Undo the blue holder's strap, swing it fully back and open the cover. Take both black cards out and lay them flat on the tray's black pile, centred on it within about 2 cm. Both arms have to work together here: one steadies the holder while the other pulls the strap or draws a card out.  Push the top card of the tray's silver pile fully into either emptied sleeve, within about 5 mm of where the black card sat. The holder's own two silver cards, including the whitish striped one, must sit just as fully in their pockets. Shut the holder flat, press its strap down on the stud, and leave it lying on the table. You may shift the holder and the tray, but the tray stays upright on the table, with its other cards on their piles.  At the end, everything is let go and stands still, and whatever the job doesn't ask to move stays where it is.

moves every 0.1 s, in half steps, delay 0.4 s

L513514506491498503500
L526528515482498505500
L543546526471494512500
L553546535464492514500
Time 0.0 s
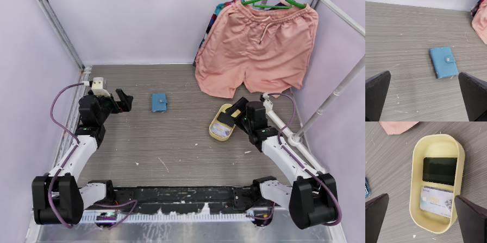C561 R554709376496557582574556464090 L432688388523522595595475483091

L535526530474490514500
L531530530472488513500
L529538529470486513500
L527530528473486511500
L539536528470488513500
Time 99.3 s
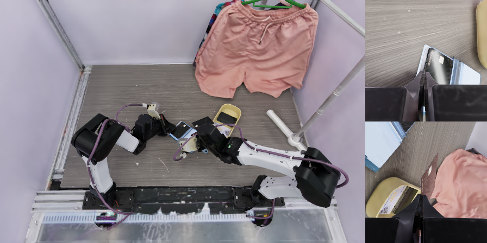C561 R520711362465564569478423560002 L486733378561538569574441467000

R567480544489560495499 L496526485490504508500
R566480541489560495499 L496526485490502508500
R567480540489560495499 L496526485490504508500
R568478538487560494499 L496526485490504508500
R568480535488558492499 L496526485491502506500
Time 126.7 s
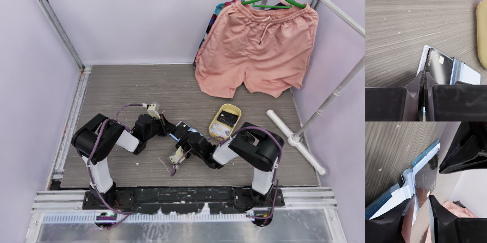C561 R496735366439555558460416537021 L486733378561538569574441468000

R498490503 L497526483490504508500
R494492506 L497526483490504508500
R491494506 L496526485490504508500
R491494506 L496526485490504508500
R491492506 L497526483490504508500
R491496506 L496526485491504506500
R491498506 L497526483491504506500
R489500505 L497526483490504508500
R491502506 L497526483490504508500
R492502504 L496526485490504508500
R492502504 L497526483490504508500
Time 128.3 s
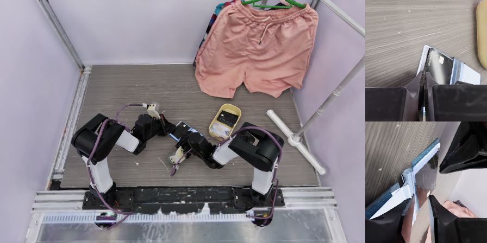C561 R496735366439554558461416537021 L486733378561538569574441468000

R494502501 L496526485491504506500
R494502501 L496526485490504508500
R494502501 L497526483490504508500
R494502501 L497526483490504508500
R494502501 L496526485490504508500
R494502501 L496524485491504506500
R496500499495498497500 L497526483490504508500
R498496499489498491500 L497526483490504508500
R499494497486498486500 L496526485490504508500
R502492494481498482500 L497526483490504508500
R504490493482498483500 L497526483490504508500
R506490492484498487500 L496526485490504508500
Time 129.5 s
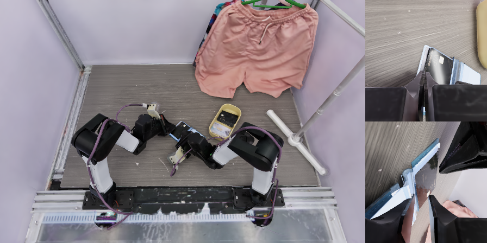C561 R496735366440554558460416537021 L486733378561538569574441468000

R506488494488498492500 L496526485491504506500
R504488498492500497500 L497526483490504508500
R502490501 L497526483490504508500
R501492503 L497526483490504508500
R498494503 L497526483490504508500
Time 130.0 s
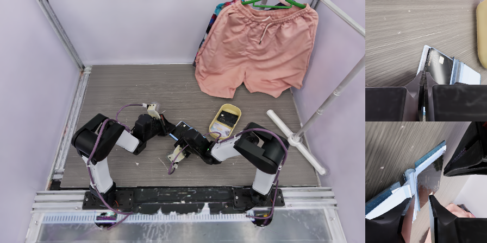C561 R496735365445564553452423543021 L486733378561538569574441468000

R497496505 L496526485490504508500
R497496505 L496526485490504508500
R497496505 L497526483490504508500
R497496505 L497526483490504508500
R497496505 L497526483490504508500
R498496503 L496526485491504506500
R498496503 L497526483490504508500
R499496502 L497526483490504508500
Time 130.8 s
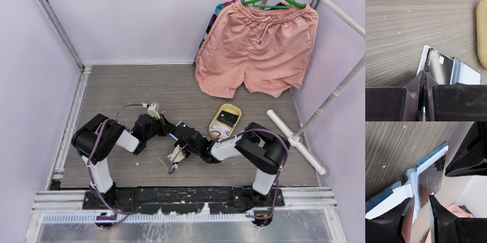C561 R497735365446566552451425544021 L486733378561538569574441468000

R499496502 L497526483490504508500
R499496502 L496526485490504508500
R499496502 L496526485490504508500
R499496502 L497526483490504508500
R499496502 L497526483490504508500
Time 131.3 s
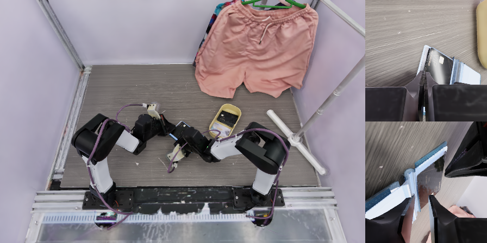C561 R496735365446567551452425546021 L486733378561538569574441468000

L497526483490504508500
R499496502 L497526483490504508500
L496526485490504508500
R498496503 L496526485491504506500
R497494505 L497526483490504508500
R493496507 L497526483490504508500
R490496508 L496526485490504508500
R490500508 L496526485491504506500
R492506509 L497526483490504508500
R495510504 L497526483490504508500
R499512502 L497526483490504508500
R501510498 L496526485490504508500
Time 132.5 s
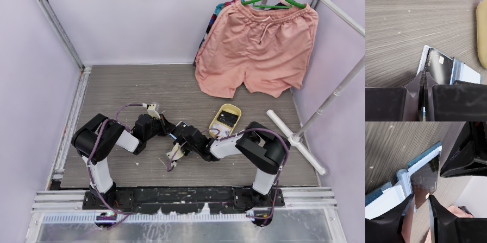C561 R495734367445565552453424545021 L486733378561538569574441468000

R501508498 L496526485490504508500
R501508498 L497526483490504508500
R501508498 L497526483491504506500
R501508498 L497526483490504508500
R501508498 L496526485490504508500
R501508498 L496526485490504508500
R501506498 L497526483490504508500
R501506498 L497526483490504508500
R501506498 L497526483490504508500
R501506498 L497526483490504508500
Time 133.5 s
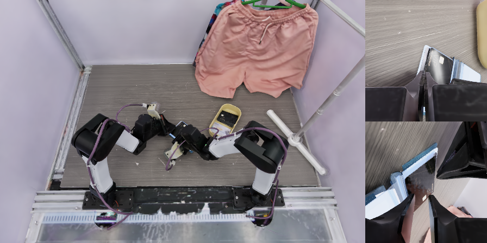C561 R494734367445565552453424545021 L486733378561538569574441468000

R501506498 L497526483490504508500
R503508495 L497526483490504508500
R506510494 L497526483490504508500
R508510491 L497526483490504508500
R511510488 L497526483490504508500
R513510487 L497526483490504508500
R516510484 L497526483490504508500
R516510484 L497526483490504508500
R516510484 L497526483490504508500
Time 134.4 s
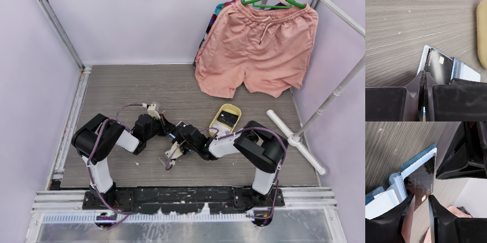C561 R494734368445565552453424545021 L486733378561538569574441468000

R516510484 L497526483490504508500
R516510484 L497526483490504508500
R514510486 L497526483490504508500
R515510488497500493500 L497526483490504508500
R514510490496500495500 L497526483490504508500
R513508492496500495500 L497526483490504508500
R510508492 L497526483490504508500
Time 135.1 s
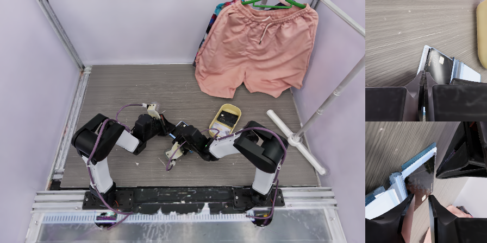C561 R494734367444564553454423544021 L486733378561538569574441468000

L497526483490504508500
L497526483490504508500
L497526483490504508500
L497526483490504508500
L497526483490504508500
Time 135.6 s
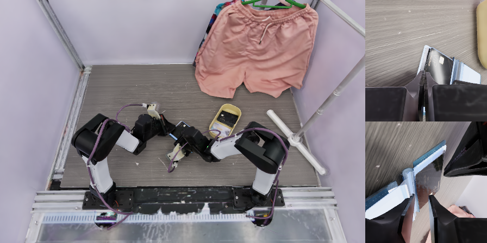C561 R496735366445566552452425545021 L486733378561538569574441468000

L497526483491504506500
L497526483490504508500
L497526483490504508500
L497526483490504508500
L497526483490504508500
R499498502494500494500 L497526483490504508500
R499500502489500488500 L497526483490504508500
R498500503478500478500 L497526483490504508500
R497500501473500472500 L497526483490504508500
R498500499471500471500 L497526483490504508500
R497500501472500474500 L497526483490504508500
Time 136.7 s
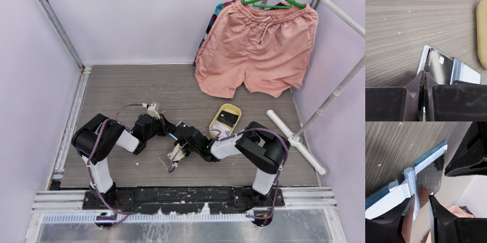C561 R497736366447568550450427546021 L486733378561538569574441468000

R495504504477500480500 L497526483491504506500
R496508507481500482500 L497526483490504508500
R494508508488500489500 L497526483490504508500
R488504514493500496500 L497526483490504508500
R478498522 L497526483490504508500
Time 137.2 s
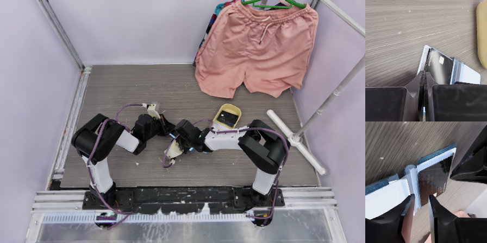C561 R497735365460583539440444556021 L486733378561538569574441468000

R476498525 L497526483490504508500
R472498527501500506500 L497526483490504508500
R471498529503498507500 L497526483490504508500
R472498527504498508500 L497526483490504508500
R473496526504498508500 L497526483491504506500
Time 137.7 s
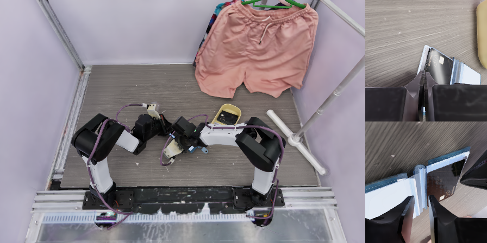C561 R498736364468589532435454561021 L486733378561538569574441468000

R475494524504498508500 L497526483490504508500
R475494524504498508500 L497526483490504508500
R475494524504498508500 L497526483490504508500
R475494524506498509500 L497526483490504508500
R476494522506498509500 L497526483490504508500
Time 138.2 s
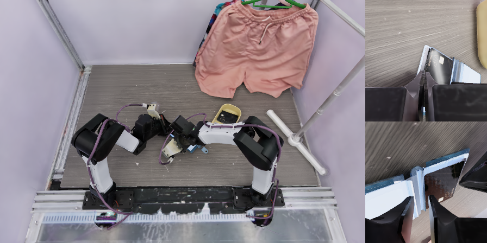C561 R497737365469590531435456561021 L486733378561538569574441468000

R480494520506498509500 L497526483490504508500
R481494518506498509500 L497526483491504506500
R481494518506498509500 L497526483490504508500
R483496515504498508500 L497526483490504508500
R488496511504498505500 L497526483490504508500
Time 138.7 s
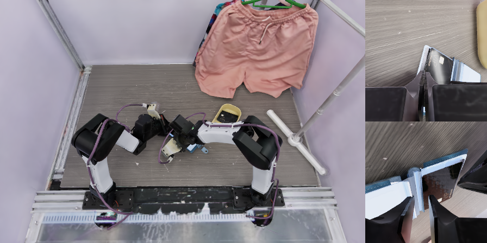C561 R497737365469590531435456562021 L486733378561538569574441468000

R490496508 L497526483490504508500
R491496506 L497526483490504508500
R491496506 L497526483490504508500
R491498506 L497526483491504506500
R491496506 L497526483490504508500
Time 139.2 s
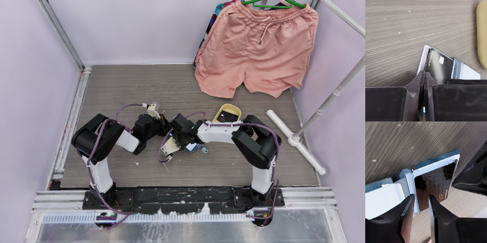C561 R495736367467589532436454561022 L486733378561538569574441468000

R491496506 L497526483490504508500
R491496506 L497526483490504508500
R491496506 L497526483490504508500
R491496506 L497526483490504508500
R491496506 L497526483490504508500
R491496506 L497526483490504508500
R494496506 L497526483490504508500
R495494504 L497526483490504508500
R496494502 L497526483490504508500
R497494501 L497526483490504508500
R497492501 L497526483490504508500
R496490502 L497526483490504508500
R496490502 L497526483490504508500
R496490502 L497526483491504506500
R496492502 L497526483490504508500
R496490502 L497526483490504508500
R496492502 L497526483490504508500
R496490502 L497526483490504508500
R496490502 L497526483490504508500
R496492502 L497526483490504508500
R496490502 L497526483490504508500
R496492502 L497526483490504508500
R496490502 L497526483490504508500
R496490502 L497526483490504508500
R496490502 L497526483490504508500
R496492502 L497526483490504508500
R496492502 L497526483490504508500
R496494502503498502492 L497526483490504508500
R496494502503498502492 L497526483490504508500
R496494502503498502494 L497526483490504508500
R492492504504498505500 L497526483490504508500
R495492504 L497526483490504508500
R497492501 L497526483491504506500
R498492499 L497526483490504508500
R500492500 L497526483490504508500
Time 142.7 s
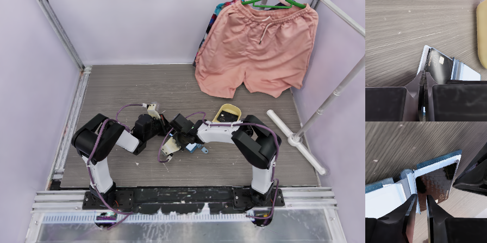C561 R495737367466589532436454561015 L486733378561538569574441468000

R500492500 L497526483490504508500
R498492499 L497526483490504508500
R500494500 L497526483490504508500
R500492500 L497526483490504508500
R500494500 L497526483490504508500
R500494500 L497526483490504508500
R500494500 L497526483490504508500
R500494500 L497526483490504508500
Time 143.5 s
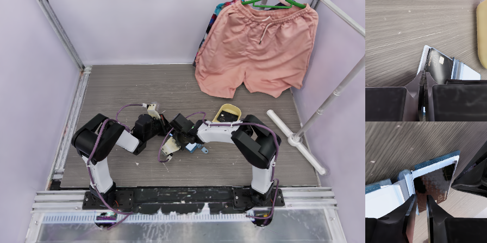C561 R495737367466588532436453561015 L486733378561538569574441468000

R497496501502502501500 L497526483490504508500
R496496502 L497526483490504508500
R496498502503502502500 L497526483490504508500
R496498502505502503500 L497526483490504508500
R496498502512502511500 L497526483490504508500
R495498504518502517500 L497526483490504508500
R495498504522502522500 L497526483490504508500
R495498504523502523500 L497526483490504508500
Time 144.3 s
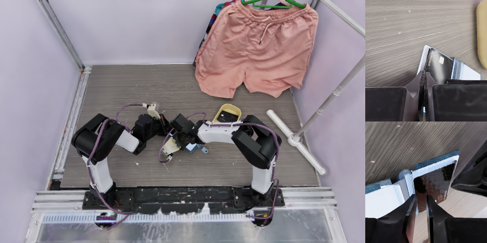C561 R495737367465588532436452560015 L486733378561538569574441468000

R495498504523502523500 L497526483490504508500
R497498505524502521500 L497526483490504508500
R497498505523502520500 L497526483490504508500
R497500505523502520500 L497526483490504508500
R498500503521504519500 L497526483490504508500
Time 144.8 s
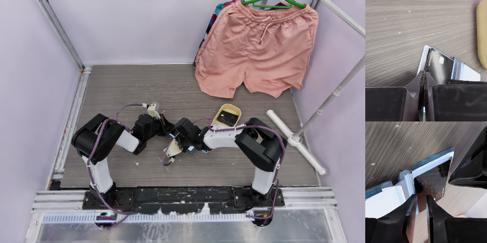C561 R495736367454578541443438554015 L486733378561538569574441468000

R498500503519504518500 L497526483491504506500
R498500503519504518500 L497526483490504508500
R497500505519504518500 L497526483490504508500
R496502507519504515500 L497526483490504508500
R498512503514504512500 L497526483490504508500
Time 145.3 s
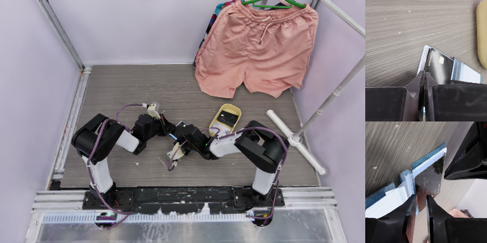C561 R496736367445567550451426546015 L486733378561538569574441468000

R505526496506504502500 L497526483490504508500
R508534491 L497526483490504508500
R510536492496504492500 L497526483491504506500
R511542491493504488500 L497526483490504508500
R514548490492504487500 L497526483490504508500
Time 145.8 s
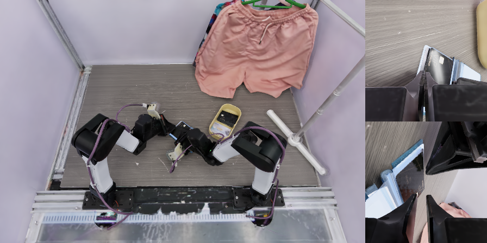C561 R494731368436551558463414535015 L486733378561538569574441468000

R514546490492502487500 L497526483490504508500
R513532492492502490500 L497526483490504508500
R509516494494502494500 L497526483491504506500
R508512496496502495500 L497526483490504508500
R508512496495502497500 L497526483490504508500
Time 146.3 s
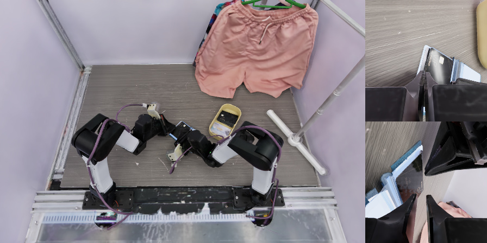C561 R494733368437551559463414534015 L486733378561538569574441468000

R507512497495500497500 L497526483490504508500
R505512496495500497500 L497526483490504508500
R505510496495500497500 L497526483491504506500
R503510495 L497526483490504508500
R505510496 L497526483490504508500
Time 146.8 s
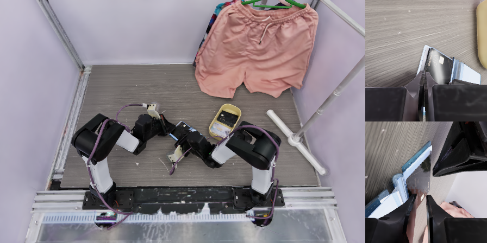C561 R495734367438551559462414535014 L486733378561538569574441468000

R505510496 L497526483490504508500
R503510495 L497526483490504508500
R503510495 L497526483490504508500
R503508495 L497526483490504508500
R502508497 L497526483490504508500
R502506497 L497526483490504508500
R502506497 L497526483490504508500
R502506497 L497526483490504508500
R501506498 L497526483490504508500
R501504498 L497526483490504508500
R501504498 L497526483491504506500
R501504498 L497526483490504508500
R501504498 L497526483490504508500
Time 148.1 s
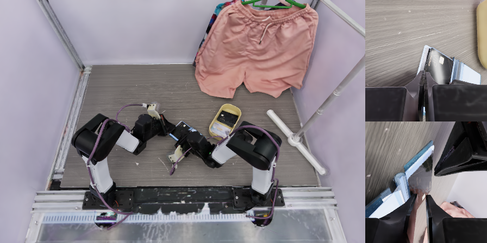C561 R495734367438552559462415535014 L486733378561538569574441468000

R501504498 L497526483490504508500
R499504497 L497526483490504508500
R499504497 L497526483491504506500
R501504498 L497526483490504508500
L497526483490504508500
R501506498 L497526483490504508500
R499510497 L497526483490504508500
R499512497 L497526483490504508500
R501514498 L497526483490504508500
R501514498 L497526483490504508500
R503514499 L497526483490504508500
R505514496 L497526483491504506500
R509516494 L497526483490504508500
R511516491 L497526483491504506500
R515516488 L497526483490504508500
R515514488 L497526483490504508500
R513512487 L497526483491504506500
R512512489 L497526483490504508500
R512512489 L497526483490504508500
R511512491 L497526483490504508500
R511512491 L497526483491504506500
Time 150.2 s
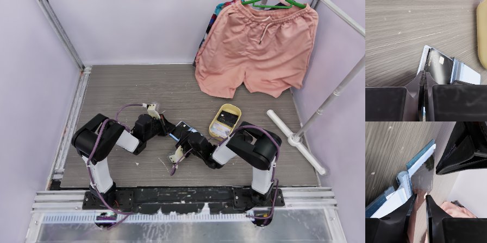C561 R496735367438552559463414535013 L486733378561538569574441468000

R511512491 L497526483490504508500
R510512492 L497526483490504508500
R505504496 L497526483490504508500
R502504497 L497526483490504508500
R502502497 L497526483490504508500
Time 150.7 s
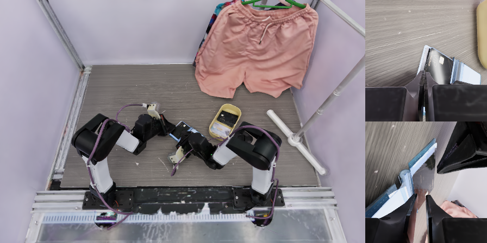C561 R496735366438552559462415536013 L486733378561538569574441468000

L497526483491504506500
L497526483490504508500
R501504498 L497526483490504508500
L497524483491504506500
L497526483490504508500
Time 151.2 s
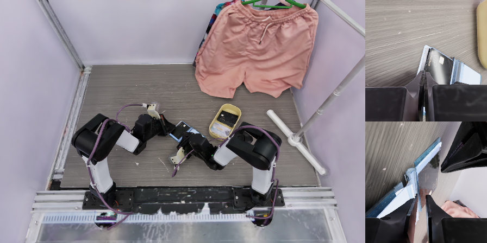C561 R497736366438552559462415536013 L486733378561538569574441468000

L497526483490504508500
R500500500494500491500 L497526483490504508500
R500498500487500484500 L497526483491504506500
R501496498474500473500 L497526483490504508500
R501496498466500465500 L497526483490504508500
R503498499462500460500 L497526483490504508500
R502498501459500461500 L497526483491504506500
R501498498461498465500 L497526483490504508500
R501498496464498471500 L497526483490504508500
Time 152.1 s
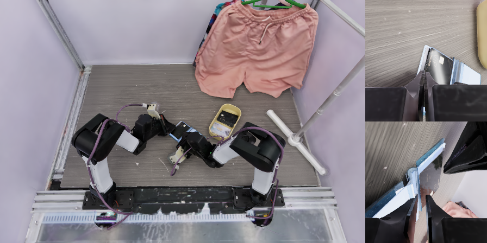C561 R497736365443560556456420541013 L486733378561538569574441468000

R500498500473500480500 L497526483490504508500
R497496505478500486500 L497526483490504508500
R494498508487500494500 L497526483490504508500
R491500511491500499500 L497526483491504506500
R488500514 L497526483491504506500
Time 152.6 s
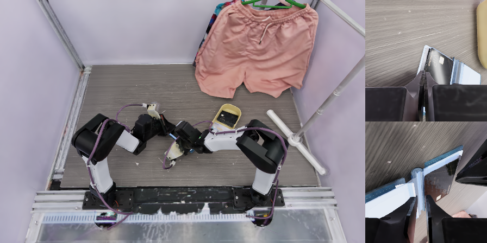C561 R497737364462584539438446557013 L486733378561538569574441468000

R487502516 L497526483490504508500
R483502518497500505500 L497526483490504508500
R481502521497500505500 L497526483490504508500
R482502519498500506500 L497526483490504508500
R482502519497500508500 L497526483490504508500
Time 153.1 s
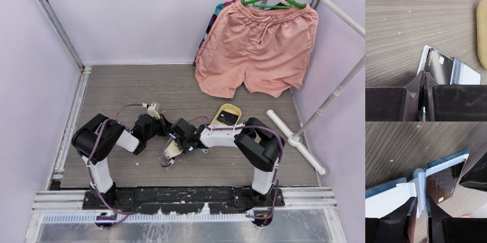C561 R497737364467588535435452559013 L486733378561538569574441468000

R482502519499500509500 L497526483490504508500
R482502519499500509500 L497526483491504506500
R482502519499500509500 L497526483490504508500
R482502519499500509500 L497526483490504508500
R482502519499500509500 L497526483490504508500
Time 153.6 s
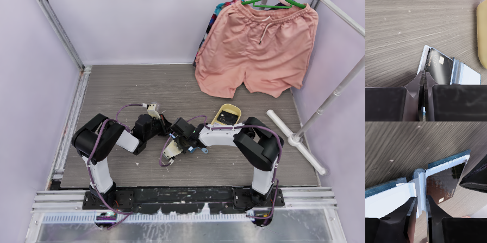C561 R497737364468588534434453559013 L486733378561538569574441468000

R482502519499500509500 L497526483490504508500
R482502519499500509500 L497526483490504508500
R482502519499500509500 L497526483490504508500
R482502519499500509500 L497526483490504508500
R482502519499500509500 L497526483490504508500
R482502519499500509500 L497526483490504508500
R488490514502500511500 L497526483490504508500
R494476506504500515500 L497526483491504506500
R498472503504508522500 L497526483490504508500
R499466502503514528500 L497526483490504508500
R499462502500526536500 L497526483490504508500
R499458502498534542500 L497526483490504508500
R497454505498540549500 L497526483490504508500
R492450509499542552500 L496526485490504508500
R486450514498544554508 L497526483490504508500
R478448522496544557508 L497526483490504508500
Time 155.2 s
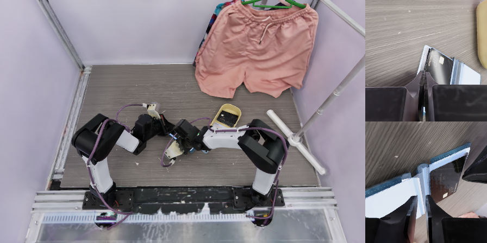C561 R500736362464586537442449563013 L486733378561538569574441468000

R475448527495544559513 L497526483490504508500
R475448527492544559509 L497526483490504508500
R473450526492544559513 L497526483490504508500
R472452524492542559508 L496526485490504508500
R470452523491540561512 L496526485490504508500
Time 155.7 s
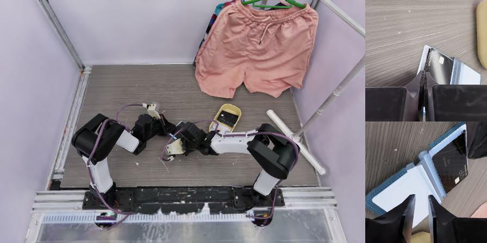C561 R503735360457580542473444578022 L486733378561538569574441468000

R468454522491540561508 L497526483490504508500
R466458523488538562514 L497526483490504508500
R464462522488538562510 L497526483490504508500
R463466523486536560518 L497526483491504506500
R461470522483534561513 L496526485490504508500
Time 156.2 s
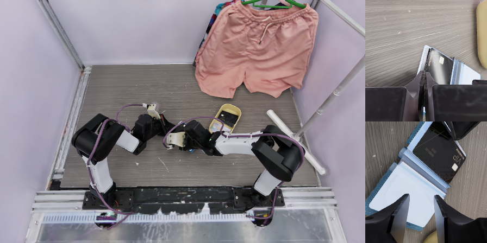C561 R504733361453574548505448585037 L486733378561538569574441468000

R461476522482532560519 L497526483490504508500
R461482522480530559512 L497526483490504508500
R460486521480528559518 L497526483491504506500
R460490521481526557512 L496526485490504508500
R464490522484524549515 L497526483490504508500
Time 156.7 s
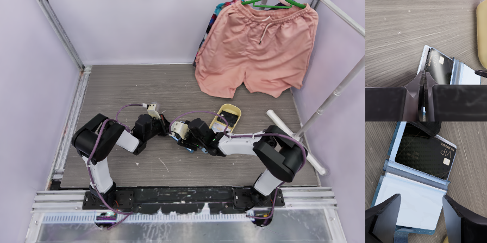C561 R504732363448566554539462584060 L486733378561538569574441468000

R470492521487522544509 L497526483490504508500
R474488521491516535509 L497526483491504506500
R478486522497512529500 L496526485490504508500
R478476526504506522500 L497526483490504508500
R476474525509502518500 L497526483490504508500
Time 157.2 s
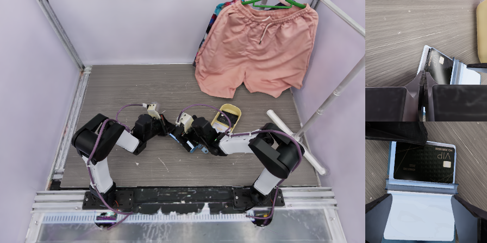C561 R501733364442560556563488577083 L486733378561538569574441468000

R478474522509502516500 L497526483490504508500
R478474522509500516500 L496526485490504508500
R480474523508500513500 L497526483490504508500
R480474523508500513500 L497526483490504508500
R480476520508500513500 L497526483490504508500
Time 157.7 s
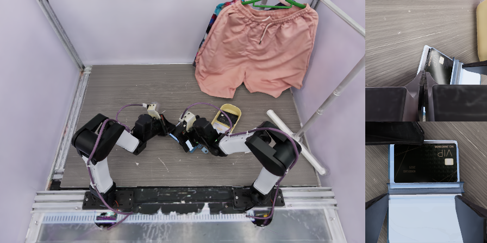C561 R500735364442559556568498573089 L486733378561538569574441468000

R480476520508500513500 L496526485491504506500
R481476521508500513500 L496526485491504506500
R483476518508500510500 L497526483490504508500
R484476516508498510500 L497526483490504508500
R486476514506498509500 L496524485491504506500
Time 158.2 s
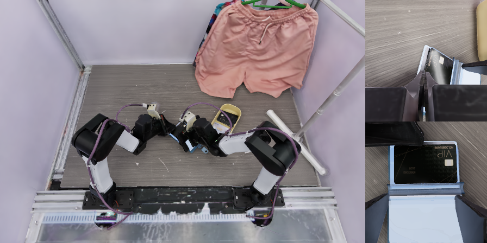C561 R500735365441558557569499573089 L486733378561538569574441468000

R487476516507498507500 L497526483490504508500
R488478514507498507500 L497526483490504508500
R488478514507500507500 L497526483490504508500
R489478512508500506500 L497526483490504508500
R489480512507500504500 L497526483490504508500
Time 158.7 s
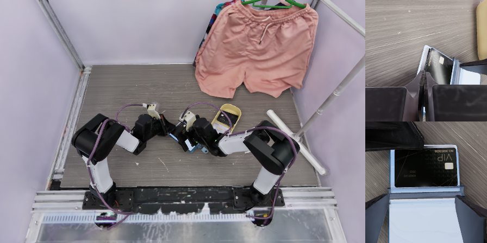C561 R499735365440556557569500572089 L486733378561538569574441468000

R492480512507500504500 L497526483490504508500
R492480512507500504500 L496526485490504508500
R492482512507500504500 L497526483490504508500
R494482513507502504500 L497526483490504508500
R494482513508502503500 L497526483490504508500
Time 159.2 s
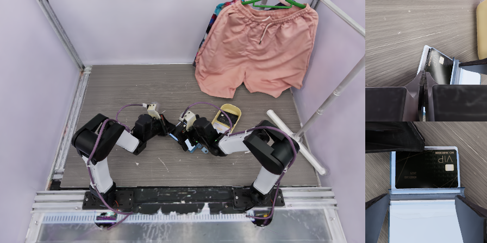C561 R499735365439556556568501573089 L486733378561538569574441468000

R495484511506502502500 L496526485491504506500
R496486509 L496526485491504506500
R498490506 L497526483490504508500
R502494504 L497526483490504508500
R503496502 L497526483490504508500
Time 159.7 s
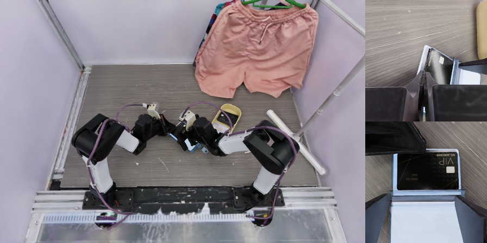C561 R498734366438555556568501573089 L486733378561538569574441468000

R503496502 L497526483490504508500
L497526483490504508500
L497526483490504508500
L496526485490504508500
L497526483490504508500
R498498506502496501500 L497526483491504506500
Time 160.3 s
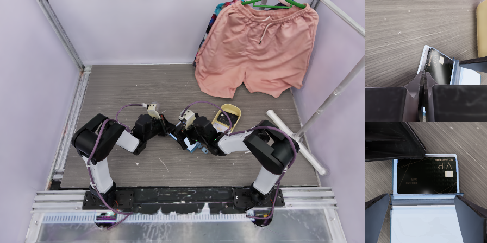C561 R498733367438554557568501573089 L486733378561538569574441468000

R496500509502494501500 L497526483490504508500
R495500511502494501500 L497526483490504508500
R492502512500492500500 L497526483490504508500
R491506511499490502500 L497526483490504508500
R492512504497490501500 L497526483490504508500
R496518499496492499500 L497526483490504508500
